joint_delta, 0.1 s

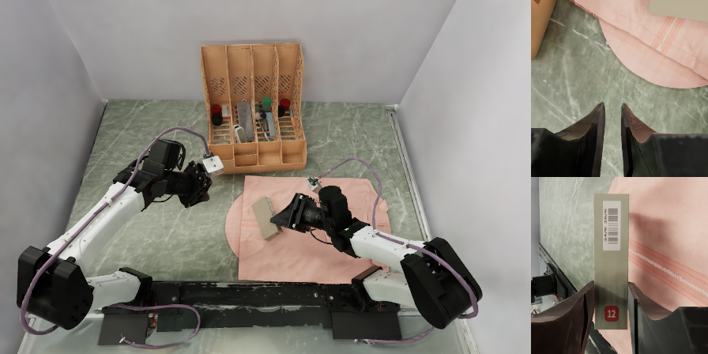R joints 30 69 16 22 -25 49, 209 -72 80, 46 76 -46, 16 -58 -80, 30. L joints -21 71 53 -36 28 33, 254 134 150, 32 -65 -69, -90 -44 0, 13. Camera -169 -1 947, 52 -3 -86, -1 -100 3

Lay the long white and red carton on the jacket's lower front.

R502527489566481507470 L500500500500500500499
